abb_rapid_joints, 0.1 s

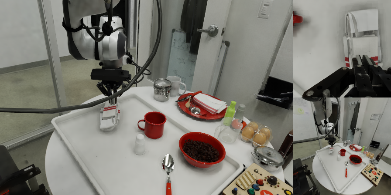R joints -6 53 32 -99 -40 139 5, 595 255 109, -1 -1 -100, -67 74 -1, 5. Camera 140 -341 559, 65 58 -50, 69 -72 6
MoveAbsJ [-6.3,53.0,31.7,-99.0,-40.3,139.1,5.5], vmax, fine, tool0;
g_MoveTo 4.5;

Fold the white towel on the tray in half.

MoveAbsJ [-4.7,58.0,29.4,-94.9,-41.2,141.3,5.0], vmax, fine, tool0;
g_MoveTo 0.0;
